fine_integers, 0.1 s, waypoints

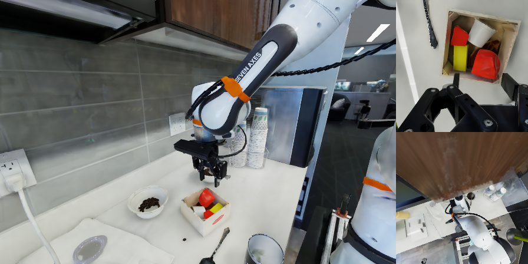R 432 96 134, -6 -1 -100, 100 5 -6, 62. Camera 108 477 485, 67 -68 -30, -71 -70 -2
43184,9619,13433,-21453,-22495,716,6155

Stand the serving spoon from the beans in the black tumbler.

43082,8515,17578,-17993,-24100,1233,6212
